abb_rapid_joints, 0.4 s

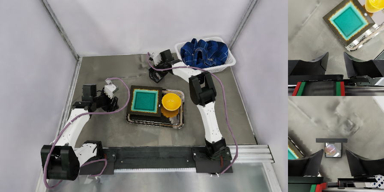R joints 24 136 108 -23 -15 -18, 525 -45 34, 46 48 -75, 73 -69 0, 83. L joints -4 61 39 -28 30 29, 264 220 120, 52 -54 -66, -70 -71 2, 57. Camera -167 7 938, 50 4 -86, -1 -100 -5
T_ROB_R: MoveAbsJ [23.8,136.4,108.5,-23.0,-15.0,-18.5], vmax, fine, tool0;
T_ROB_R: g_MoveTo 83.3;
T_ROB_L: MoveAbsJ [-3.9,61.0,38.8,-27.5,30.2,29.1], vmax, fine, tool0;
T_ROB_L: g_MoveTo 56.7;

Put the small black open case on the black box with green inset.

T_ROB_R: MoveAbsJ [24.3,137.6,107.4,-20.7,-14.8,-18.0], vmax, fine, tool0;
T_ROB_R: g_MoveTo 84.2;
T_ROB_L: g_MoveTo 56.9;
